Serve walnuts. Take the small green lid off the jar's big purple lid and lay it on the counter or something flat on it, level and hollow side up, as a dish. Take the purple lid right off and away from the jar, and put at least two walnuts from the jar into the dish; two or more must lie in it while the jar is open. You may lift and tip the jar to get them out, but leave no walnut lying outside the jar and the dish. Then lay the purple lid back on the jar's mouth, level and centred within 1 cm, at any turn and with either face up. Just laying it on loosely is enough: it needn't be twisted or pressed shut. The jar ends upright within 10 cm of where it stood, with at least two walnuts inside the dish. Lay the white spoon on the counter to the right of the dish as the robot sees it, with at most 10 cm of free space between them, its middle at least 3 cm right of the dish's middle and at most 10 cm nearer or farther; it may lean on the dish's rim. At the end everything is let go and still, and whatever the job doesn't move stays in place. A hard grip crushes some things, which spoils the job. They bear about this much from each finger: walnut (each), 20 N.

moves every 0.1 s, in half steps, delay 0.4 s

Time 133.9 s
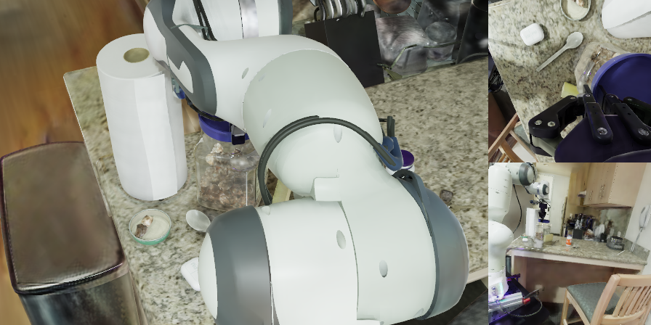C545 R499683447500600500486500599018e521608329

R513404482
R526398462
R536404447
R533424444
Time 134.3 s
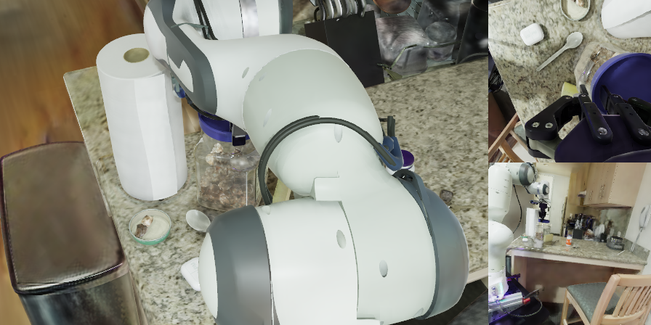C545 R500682447500600500486500599024e520608328

R528442448499496504500
R516466462499496504500
R507484472498496506500
R499496479498494506500
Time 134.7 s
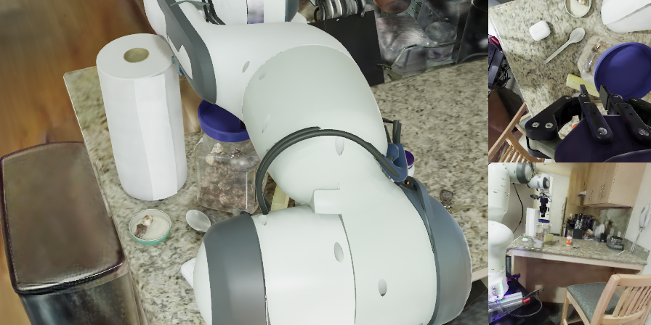C545 R504670444502600500488500599024e520607325

R498498483498494506500
R498496483499496504500
R500494484499496504500
R499494486
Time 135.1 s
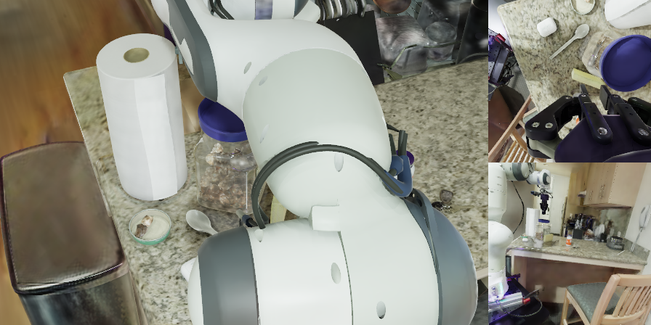C545 R507664440502600501488499599024e519605321

R499494489
R498498493
R498500496
hold
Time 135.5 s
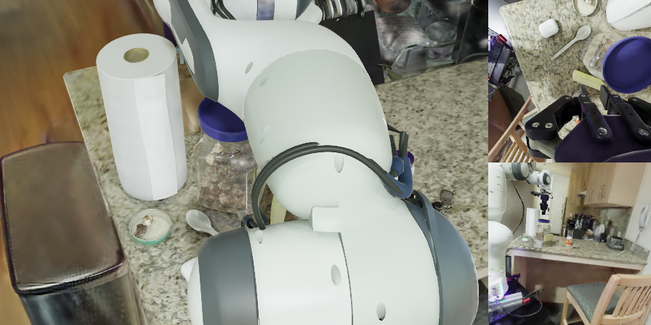C545 R506665439501600500487500599024e519605320

hold
hold
hold
hold
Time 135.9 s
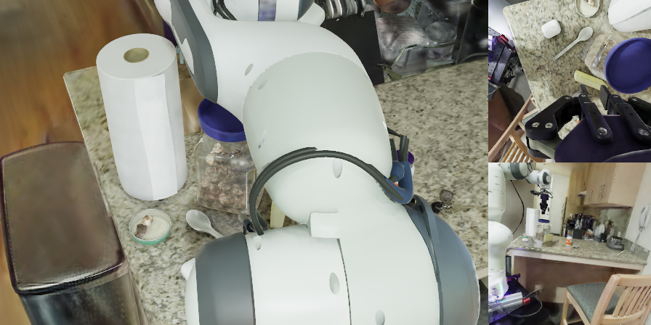C545 R507664438500600500486500599024e519605319

hold
hold
hold
hold
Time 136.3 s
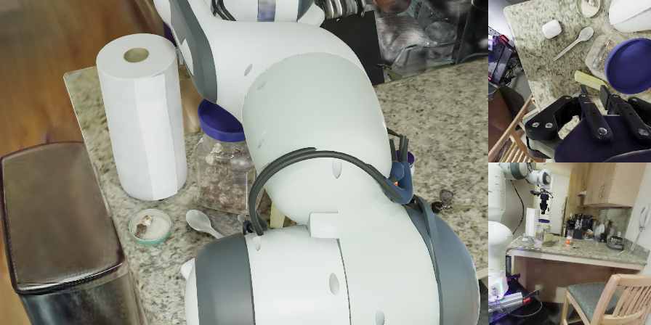C545 R506664438500600500486500599024e519605319

hold
hold
hold
hold
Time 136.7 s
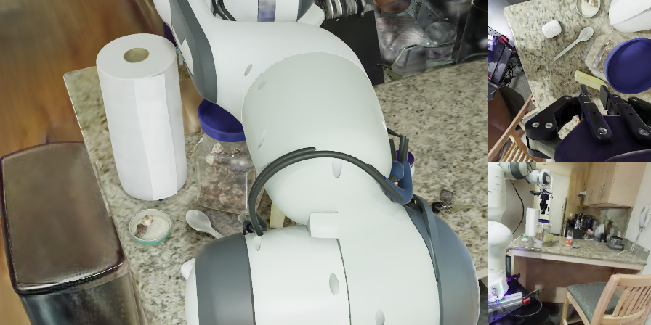C545 R506664438500600500486500599024e519605319

hold
hold
hold
hold
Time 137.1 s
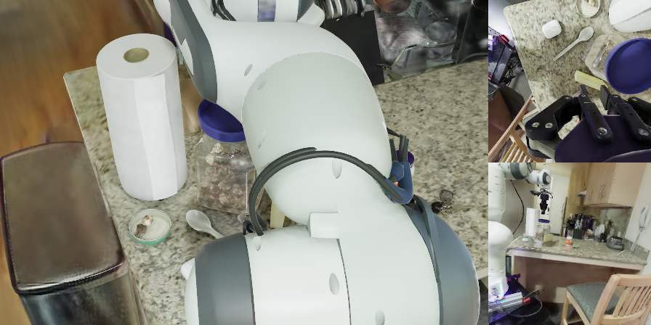C545 R506664438500600500486500599024e519605319

hold
hold
hold
hold
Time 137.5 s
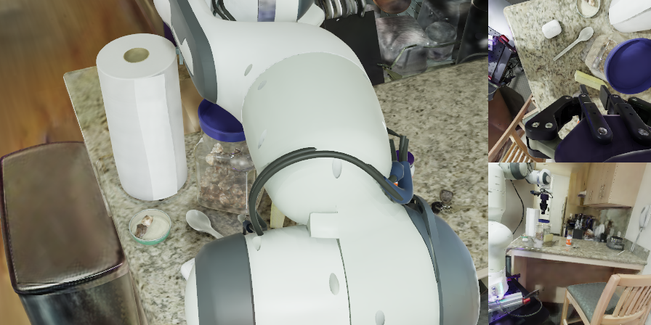C545 R506664438500600500486500599024e519605319

done
